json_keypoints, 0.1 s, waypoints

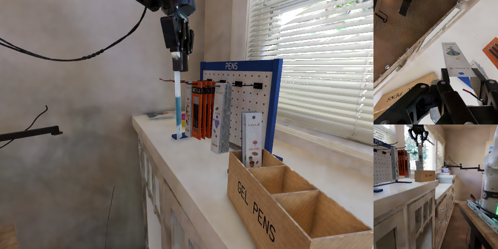R 481 -102 275, -5 -9 -100, 89 45 -8, 33. Camera 163 -463 272, 66 70 -27, 73 -68 0
{"arm": {"points": [486.7, -91.1, 394.5, 457.7, -113.7, 277.2, 504.9, -89.7, 273.0]}}

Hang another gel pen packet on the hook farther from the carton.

{"arm": {"points": [484.6, -45.6, 377.2, 470.0, -67.8, 258.6, 497.5, -40.8, 256.4]}}
